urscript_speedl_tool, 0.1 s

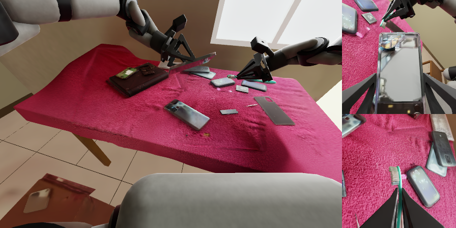R 276 239 443, -67 68 31, 19 -24 95, 6. L 60 171 414, 86 43 -28, 9 -66 -74, 72. Base. Camera 329, 0 72 70, 100 -1 0

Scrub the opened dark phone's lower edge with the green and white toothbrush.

speedl(in_tool([0.128, 0.050, -0.004, -0.63, 0.24, -0.18]), a=5) # right
rq_move(255) # right
speedl(in_tool([0.001, 0.004, 0.021, -0.03, -0.02, -0.08]), a=5) # left
rq_move(100) # left
set_base([0.000, 0.000, 0.00])
